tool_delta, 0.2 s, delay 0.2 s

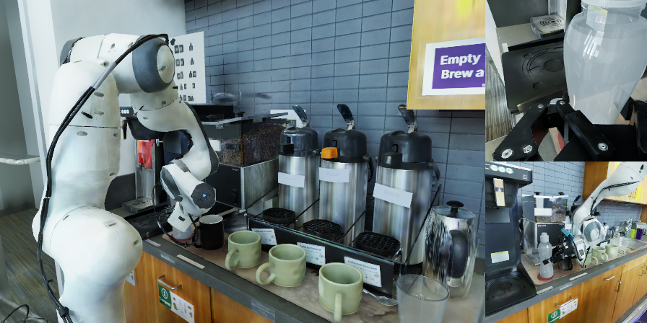R -238 395 1109, -38 42 83, 91 0 41, 58. Camera 498, 0 19 98, 100 2 0

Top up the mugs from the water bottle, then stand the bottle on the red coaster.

R500500500500500500522
